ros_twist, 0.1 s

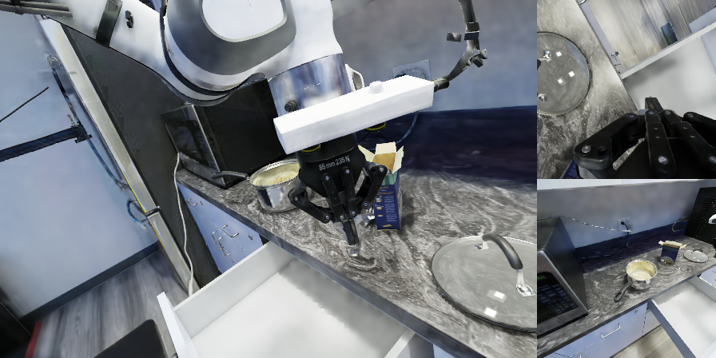R 482 -168 135, -6 -13 -99, -87 50 -1, 3. Camera 270 -377 356, 46 81 -36, 77 -57 -30

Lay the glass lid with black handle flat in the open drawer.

twist: {linear: {x: 0.205, y: -0.169, z: 0.017}, angular: {x: 0.22, y: -0.19, z: -0.40}}
gripper: {position: 0.044}
